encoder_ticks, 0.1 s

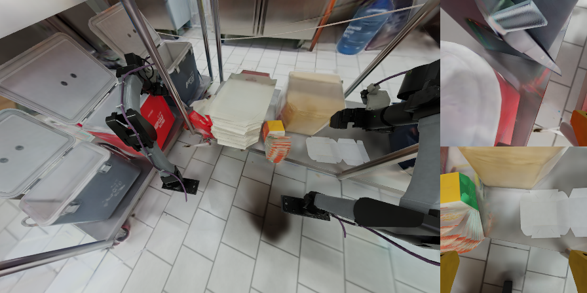R joints -12 77 98 -83 -6 -11, 278 -370 311, 48 1 -88, 1 -100 -1, 93. L joints 23 109 115 -59 1 14, 448 519 266, 56 22 -80, 19 -97 -13, 93. Camera -84 9 716, 45 17 -88, 18 -98 -10
1910,2926,3164,1107,1977,1927,93,2315,3286,3362,1371,2065,2208,93

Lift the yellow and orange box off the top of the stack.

1910,2926,3164,1107,1977,1927,93,2271,3244,3331,1386,2067,2173,93
